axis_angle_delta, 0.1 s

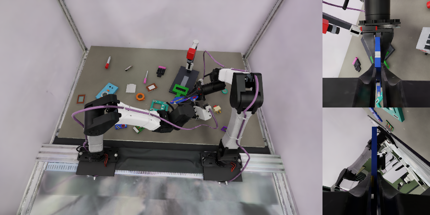R 291 -129 122, -14 91 -39, -55 -40 -73, 8. L 243 -137 162, 78 -56 -29, -55 -40 -73, 8. Camera -192 -1 869, 49 1 -87, 4 -100 2

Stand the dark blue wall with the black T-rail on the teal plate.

right position: 0.0 0.0 0.0; gripper: 0.0
left position: 0.0 0.0 0.0; gripper: 0.0
